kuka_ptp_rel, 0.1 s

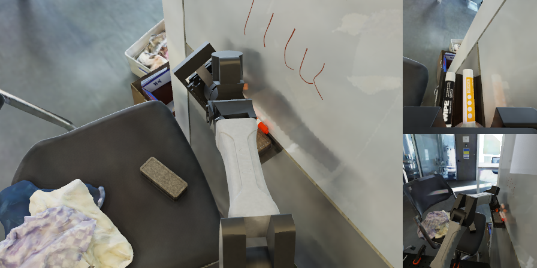R joints -31 132 118 -21 -9 -36, 540 -321 143, 77 -27 -58, -3 -92 40, 16. Camera 150 1 829, 40 -28 -87, -57 -82 0

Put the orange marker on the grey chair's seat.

GRIP(0.0)
